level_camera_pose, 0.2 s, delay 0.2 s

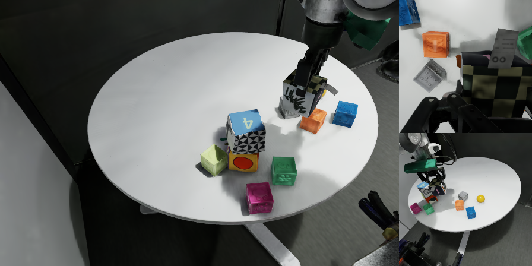R 227 391 523, -1 100 2, -61 1 -79, 67. Camera 604, -6 71 70, 100 8 0
R557598381499600502439501421067

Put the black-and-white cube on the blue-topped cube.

R541589374500600500441500419027
